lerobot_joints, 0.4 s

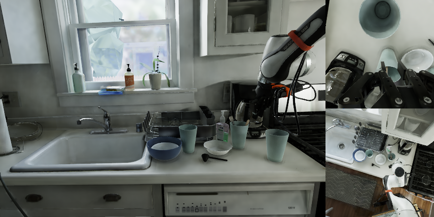R joints 32 7 -44 -128 -1 152 -7, 607 -128 193, 31 -14 -94, 5 99 -13, 32. Camera 55 666 439, 85 -47 -22, -49 -87 -4
{"j1.pos": 32.4, "j2.pos": 6.6, "j3.pos": -43.7, "j4.pos": -127.5, "j5.pos": -1.3, "j6.pos": 151.6, "j7.pos": -6.9, "grip.pos": 36}

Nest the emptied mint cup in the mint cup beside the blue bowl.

{"j1.pos": 28.1, "j2.pos": -11.9, "j3.pos": -42.8, "j4.pos": -149.3, "j5.pos": -25.9, "j6.pos": 161.8, "j7.pos": 3.3, "grip.pos": 36}
